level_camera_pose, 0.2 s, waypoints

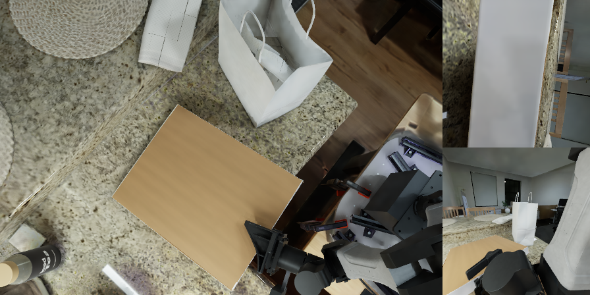R 81 939 -67, -89 32 32, -31 -95 8, 70. Camera 1066, 0 99 13, 100 0 0
R520735233411532532469405508070

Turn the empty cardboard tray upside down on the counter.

R520742228412537529463407508070
